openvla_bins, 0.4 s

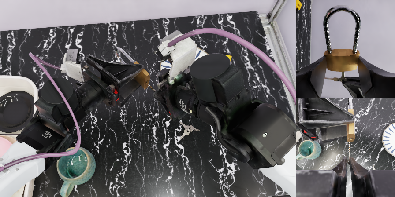R 24 -13 575, -60 -35 72, 76 -54 37, 6. L -29 -55 616, 65 -64 41, 6 -49 -87, 57. Camera 847, -1 -42 -91

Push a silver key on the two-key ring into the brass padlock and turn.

128 128 128 128 128 128 0 128 128 128 128 128 128 47
